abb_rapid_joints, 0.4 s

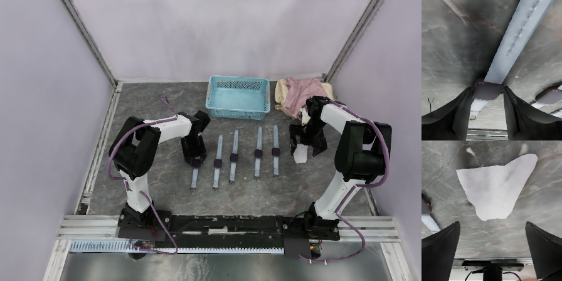R joints -3 109 74 -56 1 0, 307 -321 42, -2 0 -100, -5 -100 0, 86. L joints -29 109 67 -49 0 -47, 251 137 15, -2 1 -100, 30 -95 -1, 42. Camera -128 25 869, 50 6 -87, 6 -100 -3
T_ROB_R: MoveAbsJ [-3.0,109.5,73.9,-55.7,0.9,0.4], vmax, fine, tool0;
T_ROB_R: g_MoveTo 85.6;
T_ROB_L: MoveAbsJ [-28.9,108.6,66.6,-49.5,-0.4,-46.7], vmax, fine, tool0;
T_ROB_L: g_MoveTo 42.1;

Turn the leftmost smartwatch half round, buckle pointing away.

T_ROB_R: g_MoveTo 86.0;
T_ROB_L: MoveAbsJ [-30.0,100.9,76.4,-65.5,-0.8,-47.8], vmax, fine, tool0;
T_ROB_L: g_MoveTo 31.3;
